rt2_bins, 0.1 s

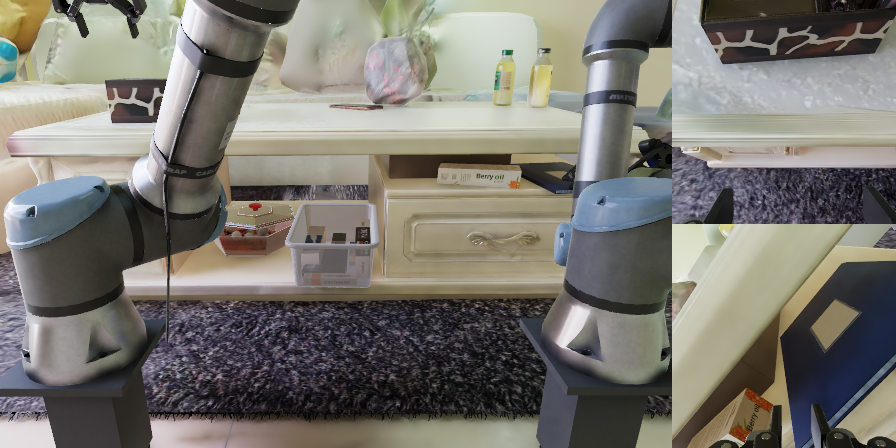R 421 -487 32, 96 22 -16, 2 -63 -77, 24. L 368 418 321, 48 3 -88, 1 -100 -3, 88. Camera -554 2 277, 94 1 -33, 1 -100 -1

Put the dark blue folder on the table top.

0 127 124 126 138 128 125 187 128 128 128 128 128 128 0
